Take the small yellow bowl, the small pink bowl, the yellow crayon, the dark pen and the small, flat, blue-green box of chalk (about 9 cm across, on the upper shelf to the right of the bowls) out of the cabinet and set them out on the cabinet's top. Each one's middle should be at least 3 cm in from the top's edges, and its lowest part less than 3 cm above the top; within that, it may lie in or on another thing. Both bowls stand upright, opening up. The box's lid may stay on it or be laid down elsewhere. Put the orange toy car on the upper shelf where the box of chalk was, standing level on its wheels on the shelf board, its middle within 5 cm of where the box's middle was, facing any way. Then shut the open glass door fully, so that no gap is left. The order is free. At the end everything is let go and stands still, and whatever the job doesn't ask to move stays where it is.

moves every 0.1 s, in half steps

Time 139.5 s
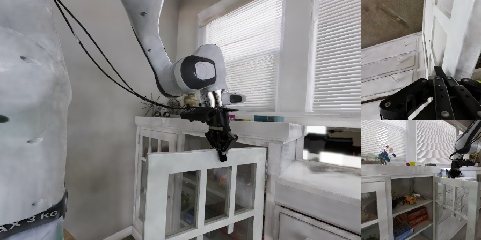C500 R538532372522597513451500587001e440409310

R450494581511468484500
R455494584511470484500
R458494590513472484500
R464494595513472484500
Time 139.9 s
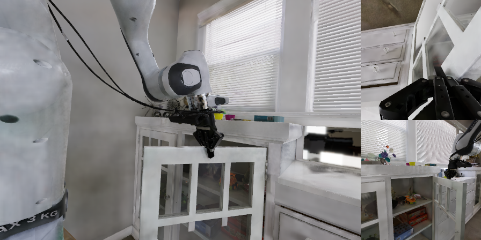C500 R531532384527594520440500580001e438409310

R468494594515474484500
R475496599514476486500
R480502604514476488500
R489506604514478488500
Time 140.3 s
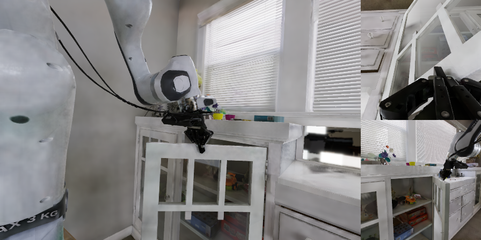C500 R525531396531591529431500573001e439410312

R496510607514480488500
R505514612514482488500
R512514611512482490500
R523514617512484490500
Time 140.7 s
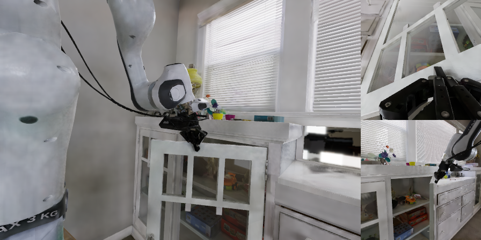C500 R522532409532587538425499566001e444410318

R530514621514486488500
R537514618514488488500
R545518619514490488500
R553518618512492488500
